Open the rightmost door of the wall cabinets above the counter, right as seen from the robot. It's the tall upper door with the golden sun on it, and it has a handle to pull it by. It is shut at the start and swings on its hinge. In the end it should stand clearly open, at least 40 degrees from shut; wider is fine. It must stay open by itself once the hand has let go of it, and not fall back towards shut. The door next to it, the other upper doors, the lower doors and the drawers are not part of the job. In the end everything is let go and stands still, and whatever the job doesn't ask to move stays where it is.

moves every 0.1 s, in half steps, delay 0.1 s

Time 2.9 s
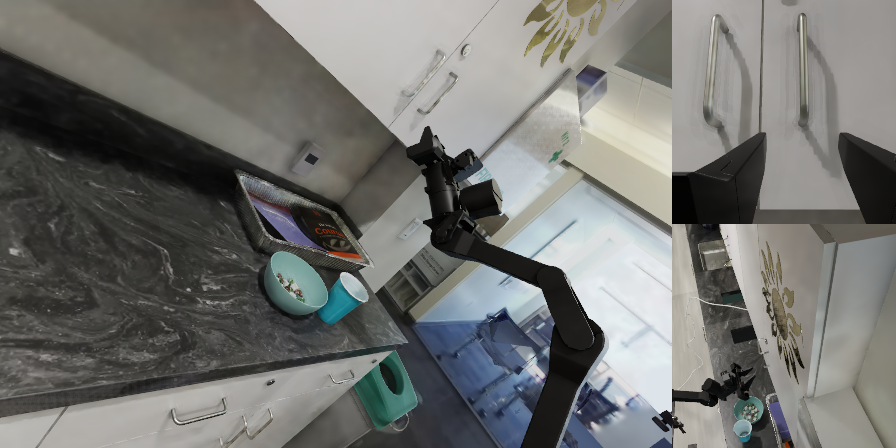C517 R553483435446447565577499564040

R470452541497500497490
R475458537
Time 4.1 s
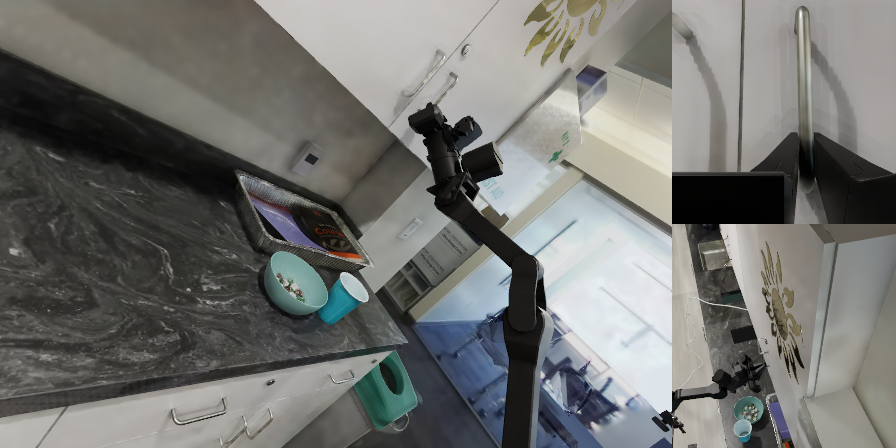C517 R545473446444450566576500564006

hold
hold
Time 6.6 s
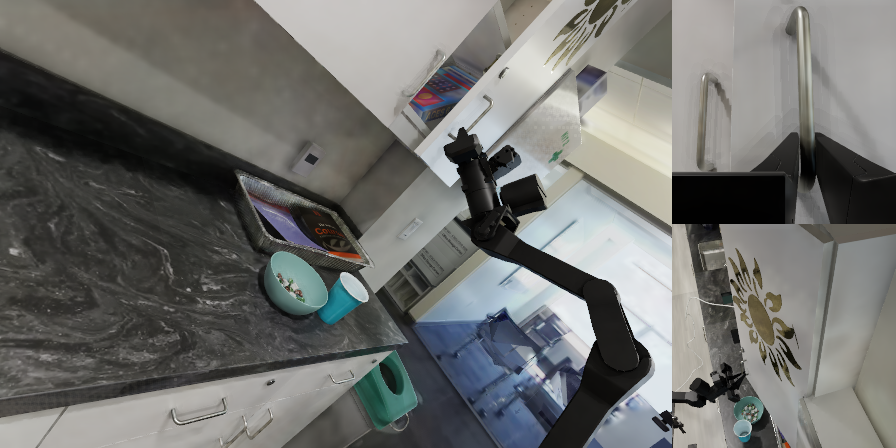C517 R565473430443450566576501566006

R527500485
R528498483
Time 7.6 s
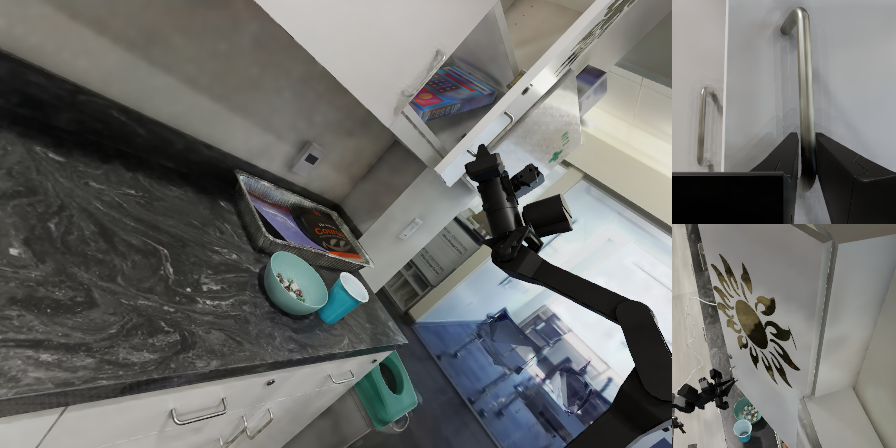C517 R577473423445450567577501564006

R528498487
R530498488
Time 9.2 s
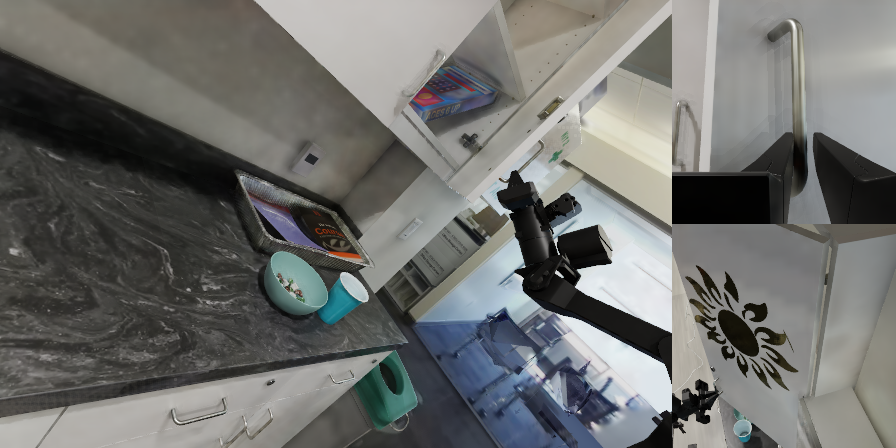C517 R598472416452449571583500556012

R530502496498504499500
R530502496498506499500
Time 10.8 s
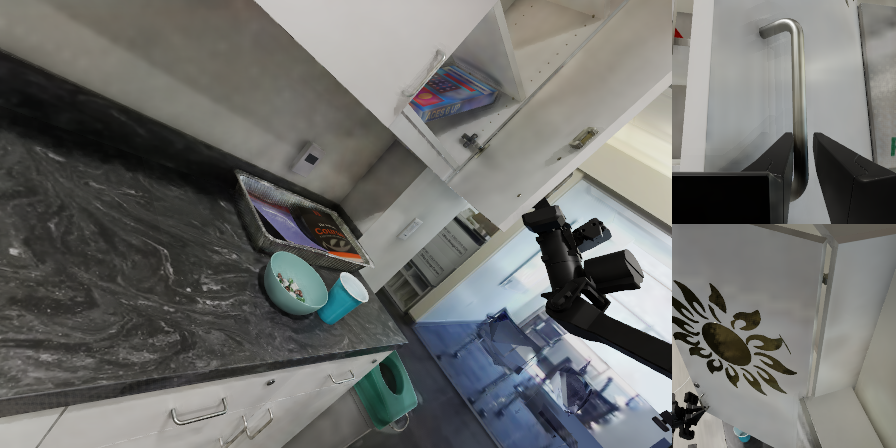C517 R618472414462449577589500545012

R516500500500504500500
R514500502
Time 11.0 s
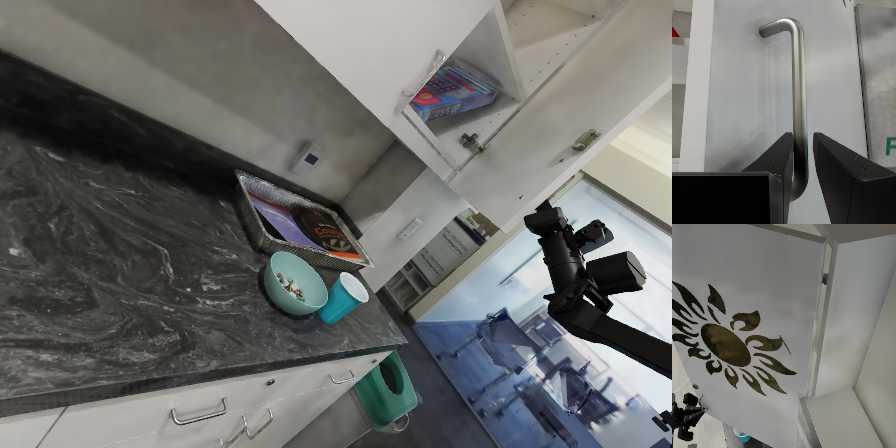C517 R619472414462449577590500544012

R512502501
R512502501500504500500
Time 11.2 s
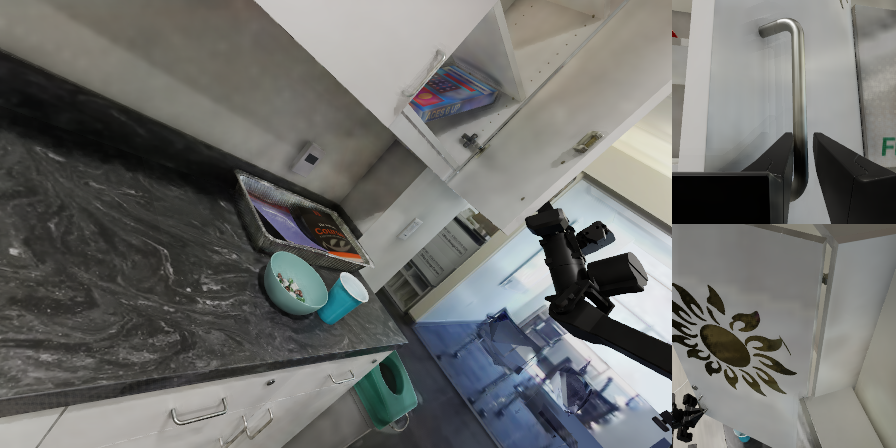C517 R620472414463449577590500543012

R512502503
R510500503
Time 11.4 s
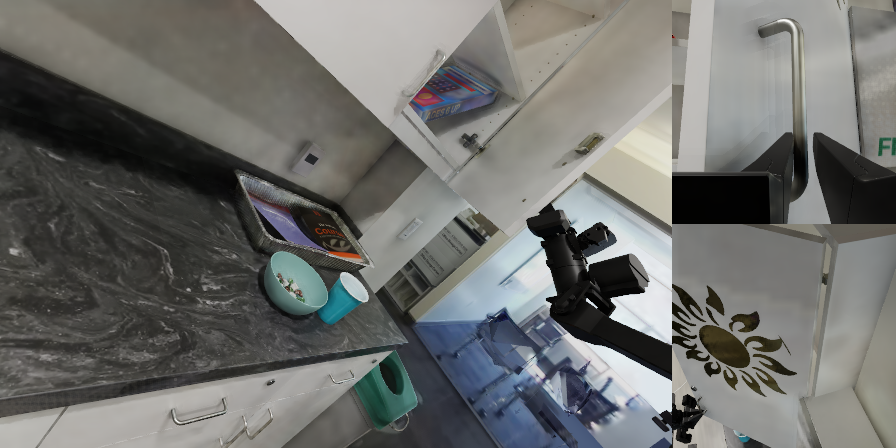C517 R621472414463449578590500543012

R512500501
R512502501499504502500
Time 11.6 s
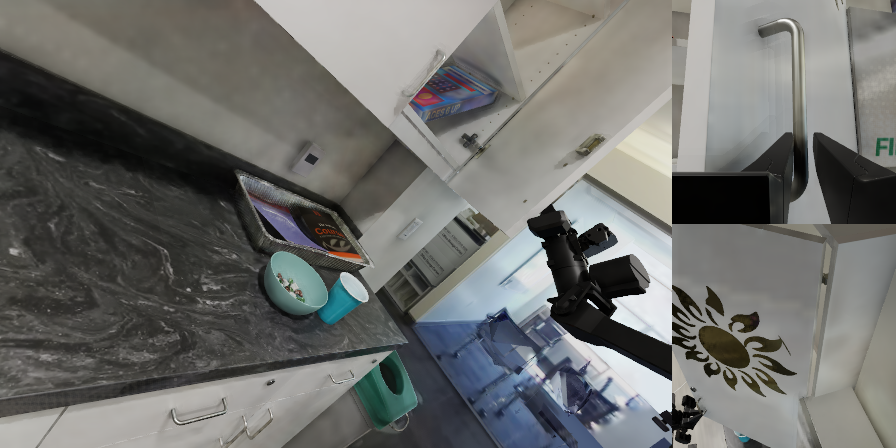C517 R622472414464449578591500542012

R512502503
R512502503
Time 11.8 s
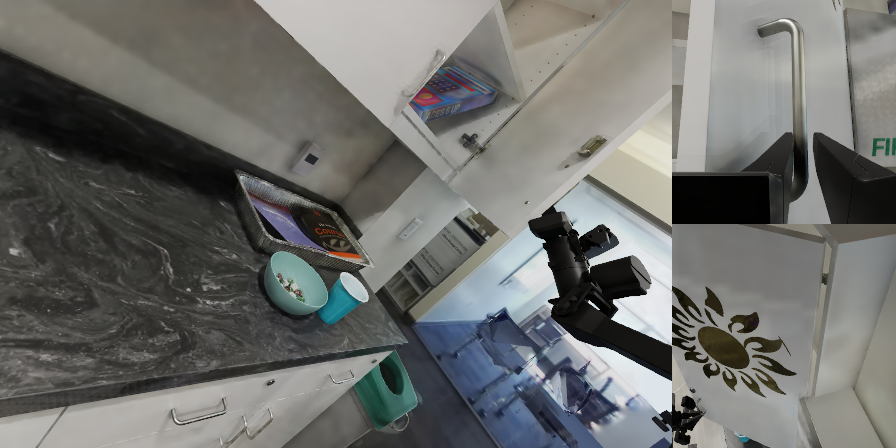C517 R624472414465448578591500541012

R510502503
R510502503498502499500
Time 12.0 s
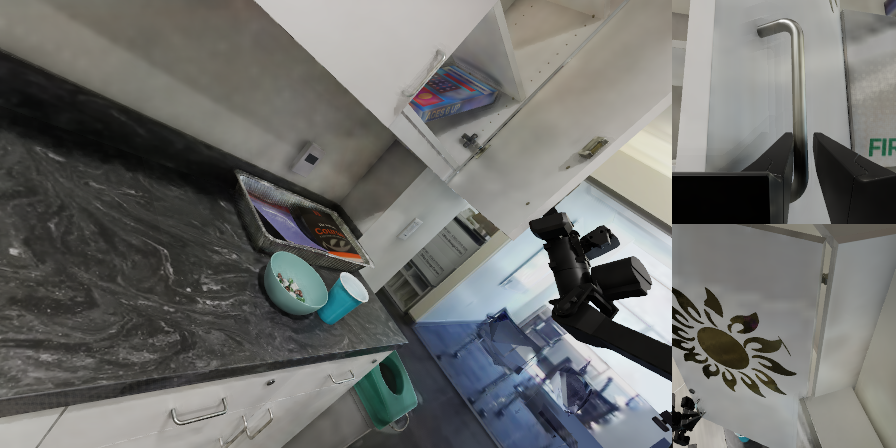C517 R624472414465448578591500541012

R510502501
R508502502
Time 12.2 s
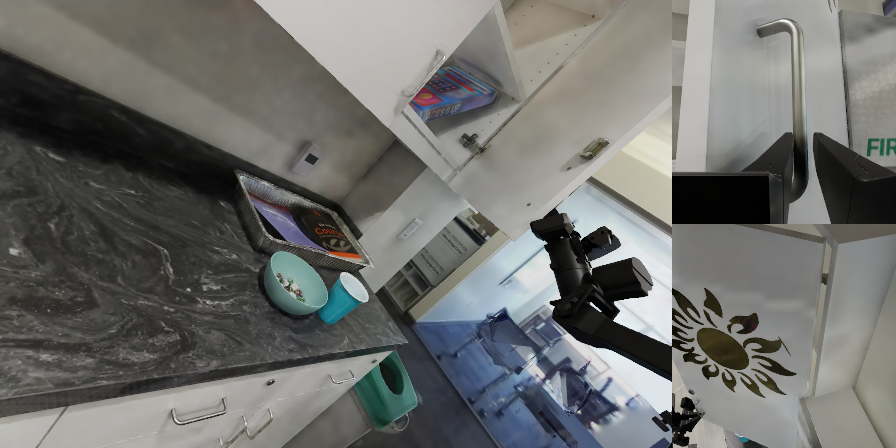C517 R625472414466449579592500540012

R503502503
hold
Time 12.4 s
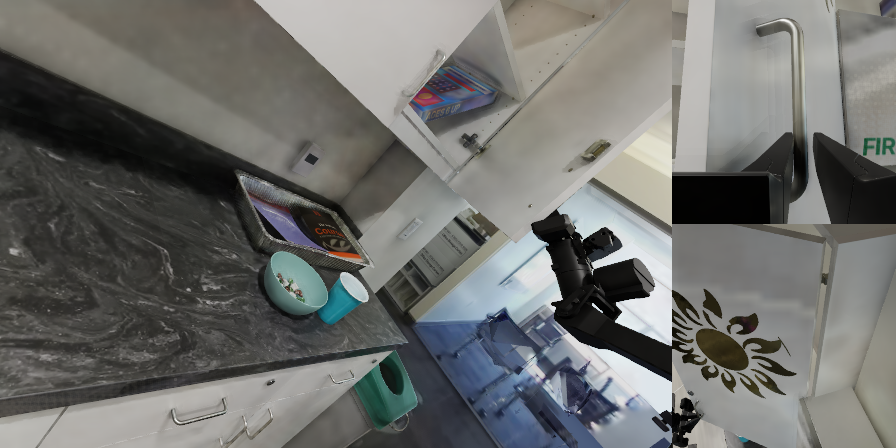C517 R626472414466449579592500540012

hold
R502500501500502500508
R502500501500502500508
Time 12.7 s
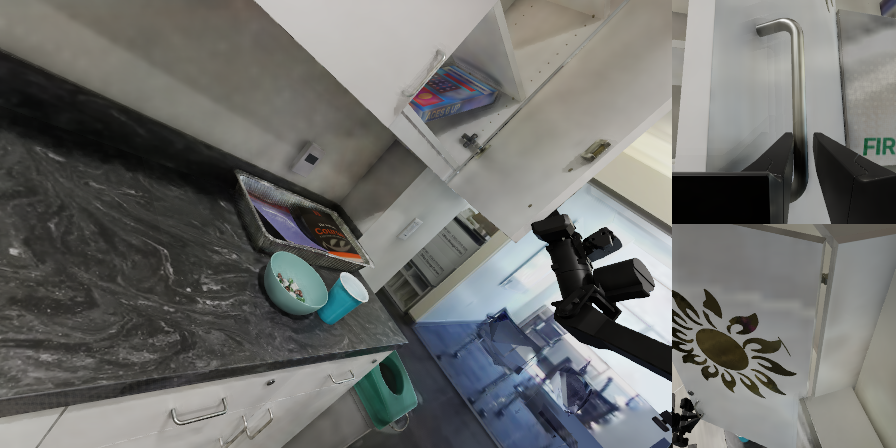C517 R626472414466449579592500540013

R501502502500500500505
hold
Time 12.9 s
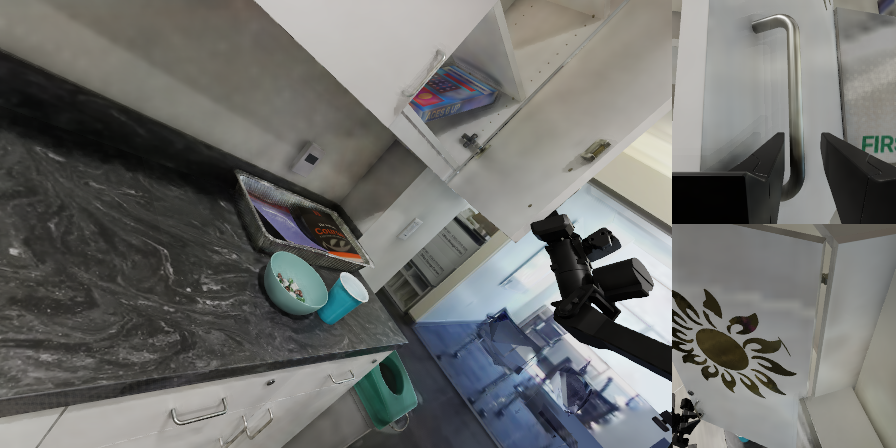C517 R626473415466449579592501539020

hold
hold
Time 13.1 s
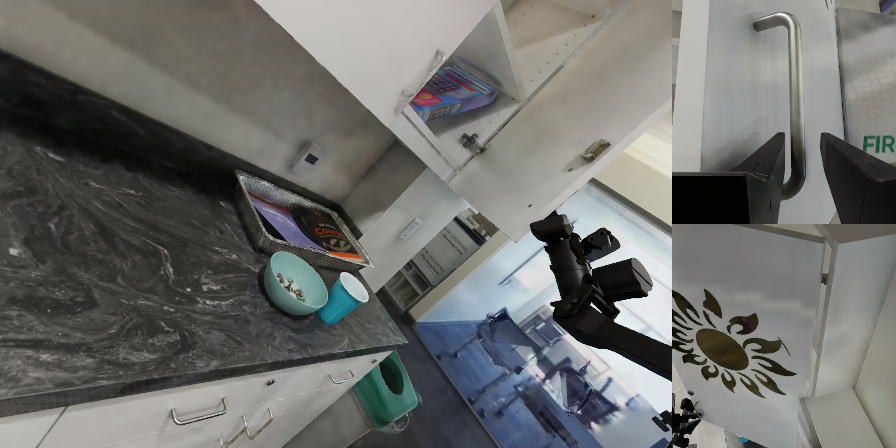C517 R626473415466449579592500540020

R506494493500502500500
R510488486500504500500
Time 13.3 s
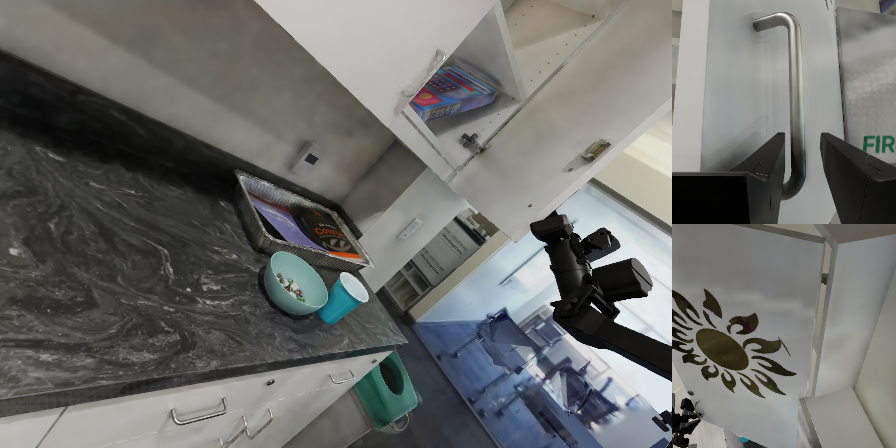C517 R626472414466449579592501539020

R516476471500508500505
R521470460500510500505
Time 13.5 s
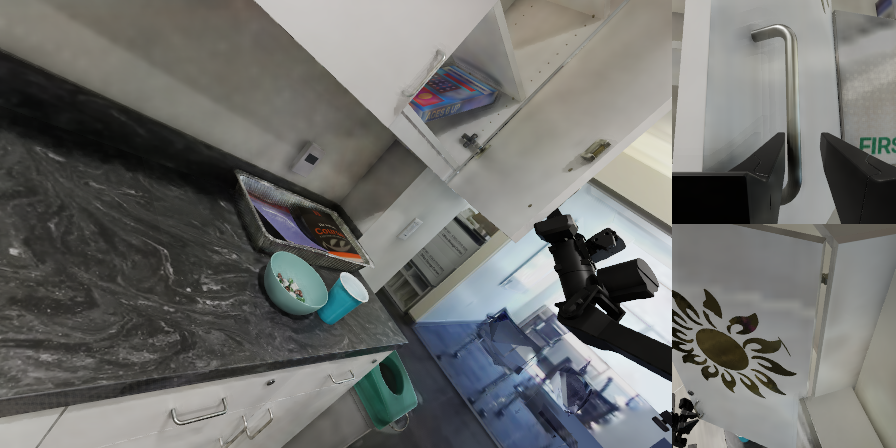C517 R627471413468449580592501538020

R526464451500512500516
R528460445500512500512
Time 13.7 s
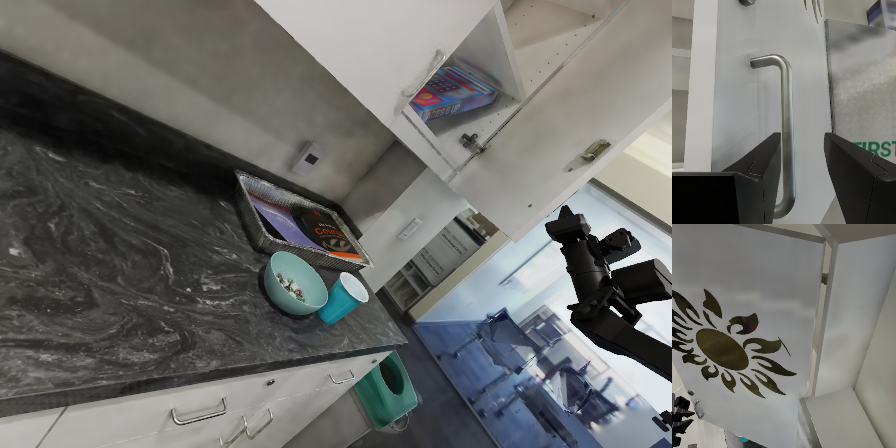C517 R630468409471449581594501534027

R527460449502512501524
R522466456502510501516
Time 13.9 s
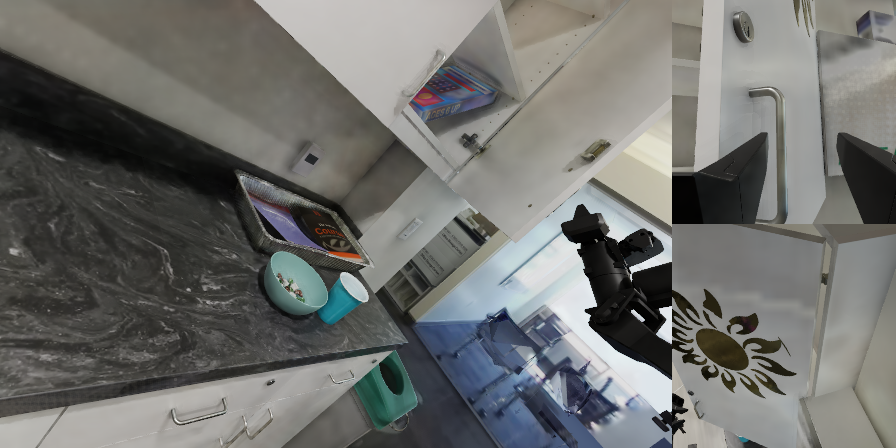C517 R634462402475449582596501529045

R512478470500506500521
R508484479501504498509
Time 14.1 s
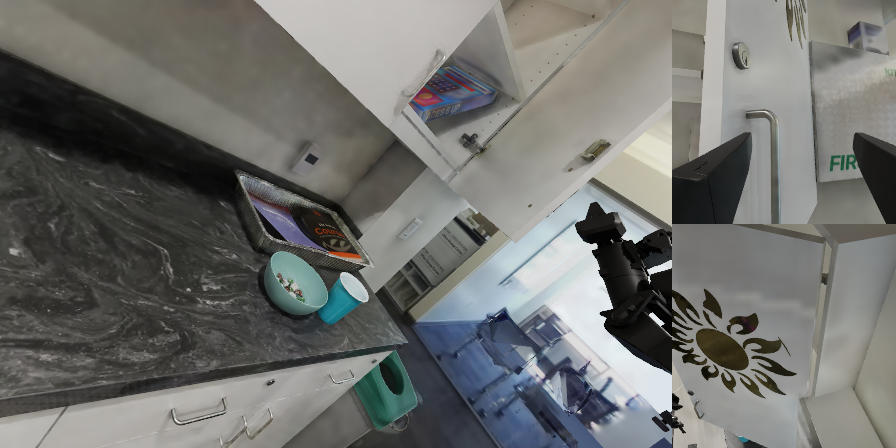C517 R635460400477449583596501527058

R503494490500502500507
R501498496
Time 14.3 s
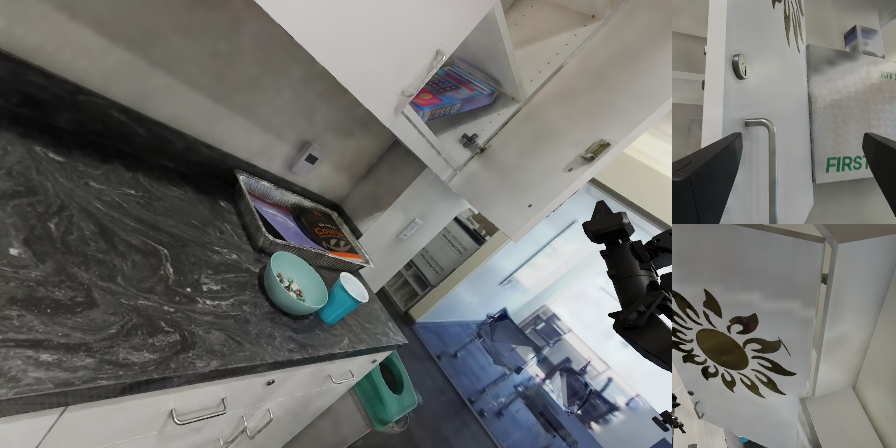C517 R636459398478449583597501526067

hold
hold
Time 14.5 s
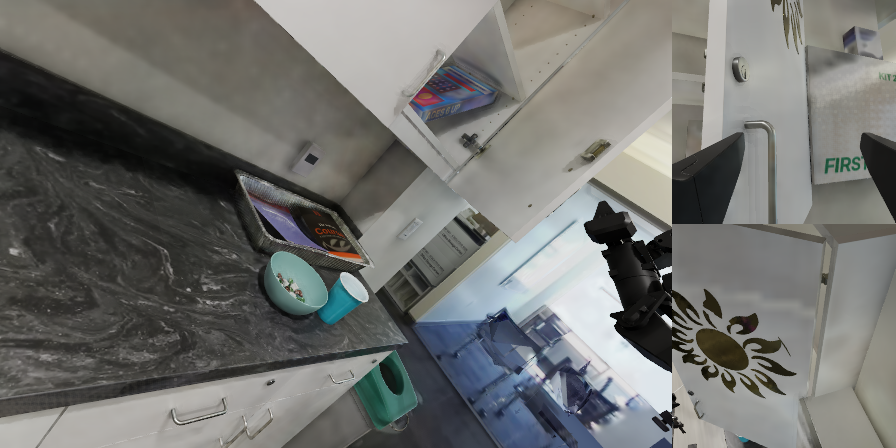C517 R636459398478449583597501526066

hold
hold
